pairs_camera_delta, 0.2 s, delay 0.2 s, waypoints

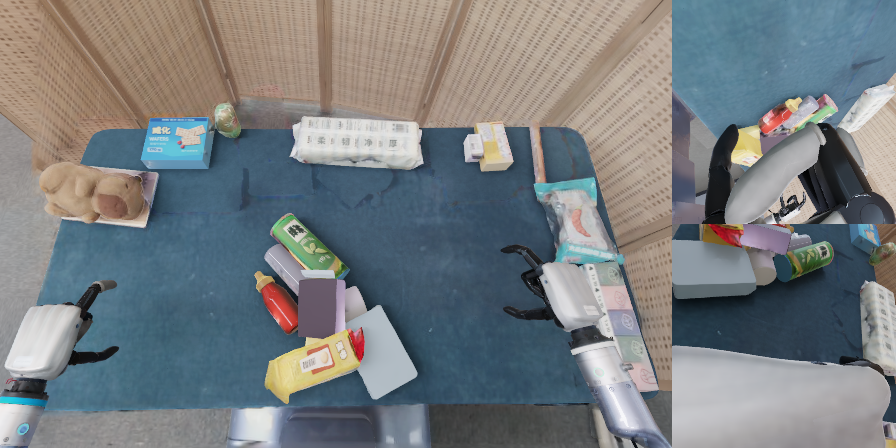R 307 104 652, -75 4 66, -10 -99 -5, 97, tips -34 77 130, -50 160 130, -43 84 83, -61 79 76, -73 80 61. L -391 166 630, 54 0 84, -3 -100 2, 99, tips 21 74 137, 30 162 139, 29 76 82, 46 81 73, 59 83 56. Camera 858, 0 -36 -93

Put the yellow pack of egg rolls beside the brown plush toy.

L: position x=+55 y=+15 z=+3 rotation rx=+9.1 ry=+1.1 rz=+23.5
